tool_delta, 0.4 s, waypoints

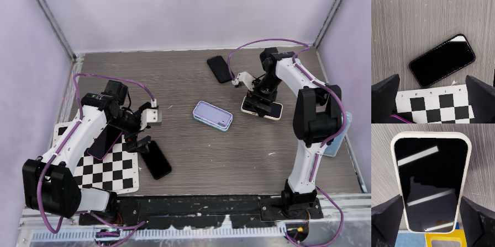R 260 879 579, -23 97 4, 34 4 94, 75. L -159 804 415, 66 75 1, 3 -1 -100, 89. Camera 948, -3 86 50, 100 4 0

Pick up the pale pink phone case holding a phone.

R550342507506501465485 L500500500500500500501
